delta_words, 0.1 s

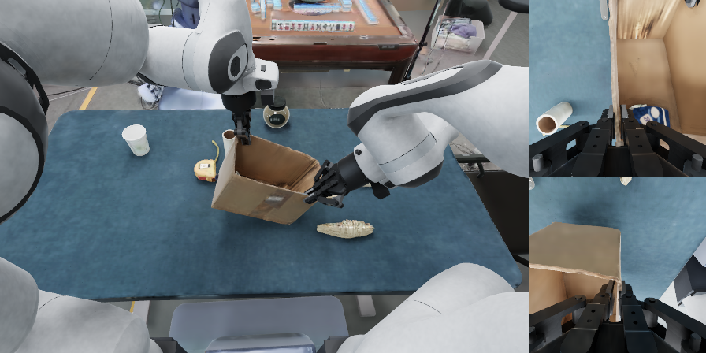R 120 612 430, -66 75 -1, 4 3 -100, 5. L -38 535 551, 9 100 0, -4 0 -100, 6. Camera 779, 1 78 62, 100 -2 0

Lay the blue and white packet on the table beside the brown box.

R left 1 tipright 1 close 5 L left 3 down 4 tipright 1 close 6
